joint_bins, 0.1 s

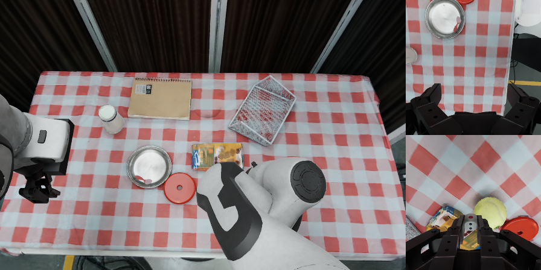R joints -23 -16 47 -165 66 162 57, 368 -152 114, 24 20 -95, -64 77 0, 16. L joints 0 -37 0 -152 0 115 45, 349 253 299, 1 0 -100, -100 1 -1, 85. Camera 171 -43 896, 40 -1 -92, -1 -100 0

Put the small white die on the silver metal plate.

127 133 136 132 124 133 139 0 128 136 128 131 128 133 128 255
